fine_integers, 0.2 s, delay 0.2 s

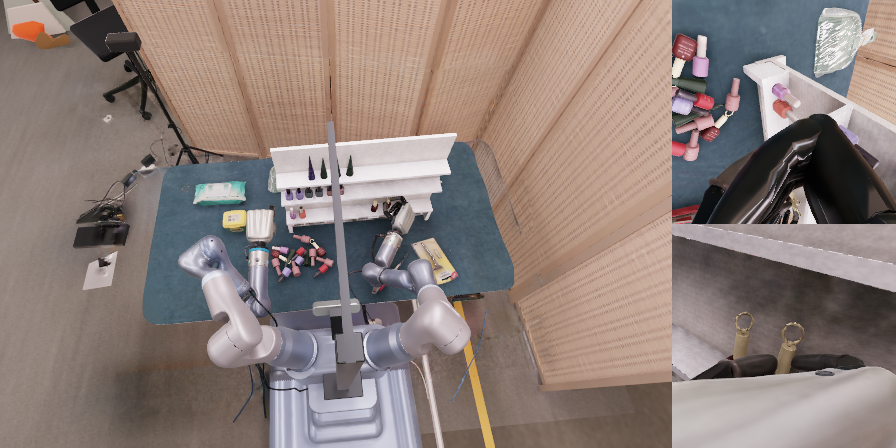R 541 -205 137, 83 55 0, 54 -81 23, 12, tips -9 96 109, -30 111 138, -36 77 107, -45 70 82, -59 66 70. L 418 204 248, 55 -31 -77, 82 3 57, 19, tips -1 92 112, 17 113 143, 21 79 91, 37 76 80, 50 77 62. Camera -143 14 1289, 46 -1 -89, -4 -100 0
54060,-20531,13654,-18979,-8147,-20239,1152,-936,9611,10902,-2967,11101,13804,-3629,7671,10688,-4543,6955,8154,-5894,6596,6955,41751,20375,24779,18092,16880,2659,1905,-89,9229,11228,1725,11334,14311,2127,7889,9085,3693,7608,8039,4964,7730,6197

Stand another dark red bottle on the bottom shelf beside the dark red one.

54253,-20394,13436,-18934,-8150,-20278,0,-953,9590,10967,-2968,11110,13808,-3629,7671,10688,-4543,6955,8154,-5889,6596,6946,41742,20378,24768,18095,16879,2660,2443,-97,9245,11181,1727,11289,14292,2127,7889,9085,3693,7609,8039,4964,7729,6197
